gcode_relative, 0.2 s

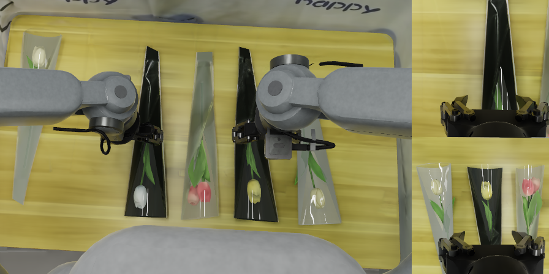R 332 -138 174, 1 -1 -100, -3 100 -1, 89. L 339 142 77, -1 -1 -100, 3 -100 1, 89. Camera 107 -29 1122, 24 1 -97, 5 -100 0

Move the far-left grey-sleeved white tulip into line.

T1 G91 G1 X0.0 Y0.0 Z0.0 A0.0 B0.0 C0.0 S89.4
T2 G91 G1 X19.0 Y47.1 Z4.4 A0.2 B0.1 C-0.5 S89.4
